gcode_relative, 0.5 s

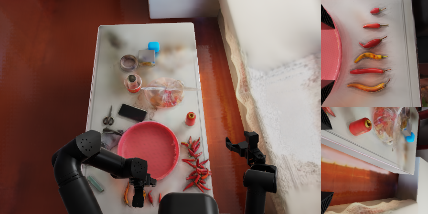R 480 -328 213, 79 23 -57, 27 -96 -1, 94. L 257 149 141, -1 -1 -100, 11 99 -1, 82. Camera 68 58 1440, 43 -1 -90, -3 -100 -1

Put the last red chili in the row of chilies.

T2 G91 G1 X52.4 Y63.9 Z-1.4 A0.0 B-0.2 C0.0 S94.1
